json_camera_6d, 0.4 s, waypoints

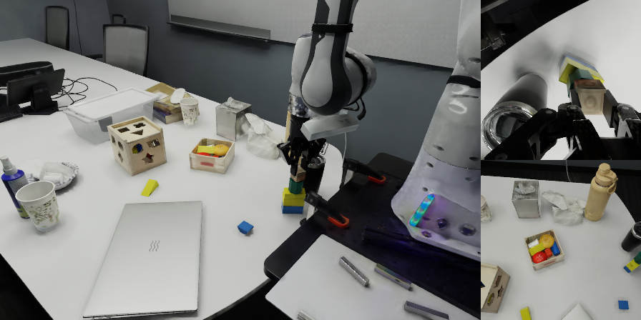R 158 26 810, 0 85 52, -91 22 -36, 29. Camera 599, 1 -85 -53
{"arm": {"position": [0.158, 0.026, 0.810], "rotation": [0.417, 0.477, -0.774, -0.909, 0.216, -0.356], "gripper": 0.029}}

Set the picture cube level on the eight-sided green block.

{"arm": {"position": [0.156, 0.024, 0.814], "rotation": [0.416, 0.488, -0.768, -0.909, 0.209, -0.359], "gripper": 0.000}}
